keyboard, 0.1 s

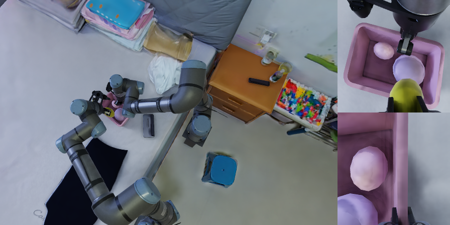R -314 1367 462, -6 100 -8, 62 10 78, 12. L -382 1193 353, 10 97 23, 92 0 -38, 28. Camera 1445, 0 96 27, 100 0 0

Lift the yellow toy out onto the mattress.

R> x12 L> d13 f8 s17 q2 x28
